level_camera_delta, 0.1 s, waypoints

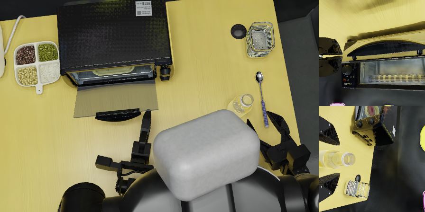R 295 1127 169, -34 42 84, 93 0 37, 59. L -35 1215 197, 14 29 95, 5 -96 29, 0. Camera 1339, 0 98 18, 100 0 0

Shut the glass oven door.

R500500500501500500501 L501474530498499500500
